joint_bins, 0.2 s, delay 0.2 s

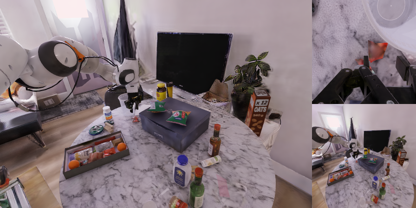R joints 33 67 -22 -59 30 123 95, 723 289 73, -1 10 -100, 100 3 -1, 48. Camera 150 -427 588, 66 59 -47, 64 -76 -6

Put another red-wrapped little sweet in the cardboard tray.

127 134 129 132 130 131 129 156
